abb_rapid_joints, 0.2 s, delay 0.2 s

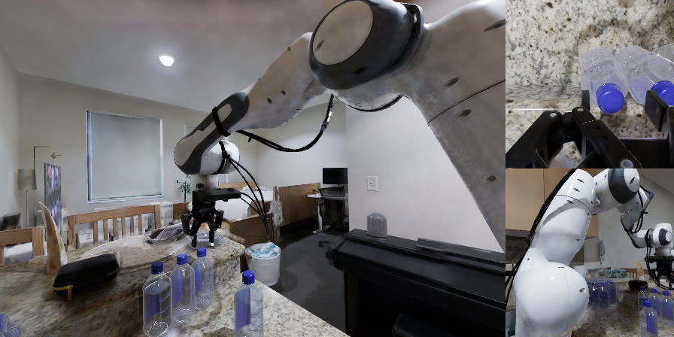R joints -3 21 4 -98 0 121 3, 660 11 206, 2 3 -100, 4 100 3, 56. Camera 109 326 435, 71 -70 1, -70 -71 -2
MoveAbsJ [-3.3,20.8,4.2,-97.8,0.2,120.7,3.2], vmax, fine, tool0;
g_MoveTo 56.3;

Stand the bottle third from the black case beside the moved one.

MoveAbsJ [-2.5,23.6,3.7,-92.7,-1.6,116.9,5.1], vmax, fine, tool0;
g_MoveTo 55.7;
